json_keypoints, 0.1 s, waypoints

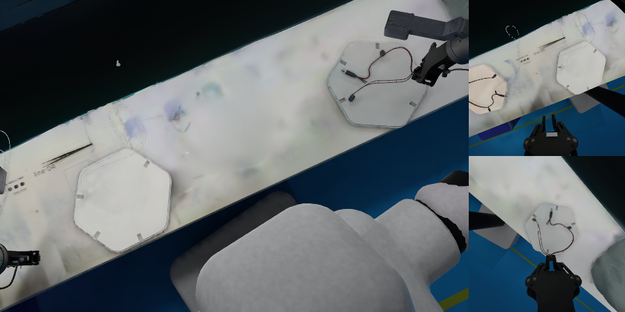R 209 -500 149, 11 8 -99, 55 -84 -1, 8. L 335 368 153, 0 0 -100, -50 -86 0, 17. Camera 110 37 1093, 18 -12 -98, -56 -83 0
{"right": {"points": [195.2, -509.5, 267.7, 201.1, -488.3, 148.9, 216.3, -511.6, 148.8]}, "left": {"points": [335.9, 367.8, 273.2, 326.2, 352.3, 153.2, 344.8, 384.1, 153.3]}}

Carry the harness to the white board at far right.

{"right": {"points": [185.6, -513.1, 216.0, 189.6, -498.1, 96.5, 198.8, -515.8, 96.3]}, "left": {"points": [336.6, 368.0, 273.9, 326.9, 352.2, 153.9, 345.7, 384.4, 153.9]}}
